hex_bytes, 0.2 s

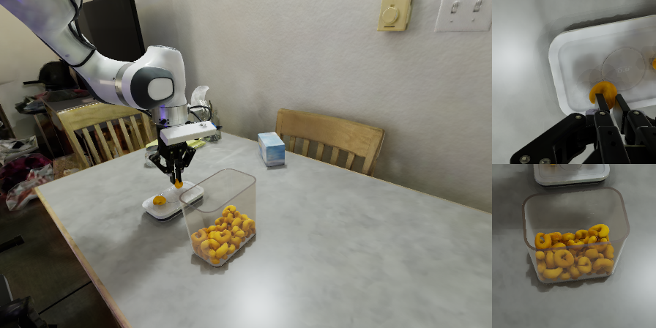R -225 379 656, -9 99 -4, -76 -10 -65, 13. Camera 451, -3 46 89, 100 6 0

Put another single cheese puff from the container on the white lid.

8068057F6800800800DAE
